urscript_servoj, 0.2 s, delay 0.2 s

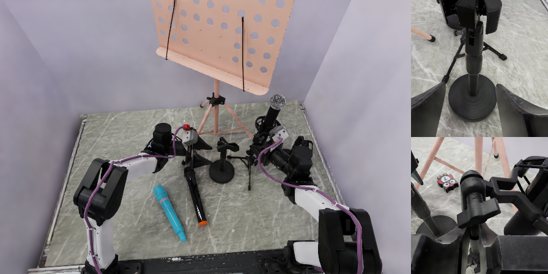R joints -3 79 28 44 -39 -5, 376 -219 185, 80 60 -8, 60 -80 1, 10. L joints -27 119 71 31 65 14, 374 -51 145, -5 -99 -11, -100 5 3, 61. Camera -84 -25 924, 57 -2 -82, -6 -100 -2
servoj([-0.0536, 1.3736, 0.4920, 0.7629, -0.6892, -0.0811]) # right
rq_move(226) # right
servoj([-0.4658, 2.0821, 1.2378, 0.5408, 1.1427, 0.2465]) # left
rq_move(76) # left

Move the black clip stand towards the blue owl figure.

rq_move(255) # right
servoj([-0.4720, 2.0575, 1.2284, 0.5498, 1.1357, 0.2497]) # left
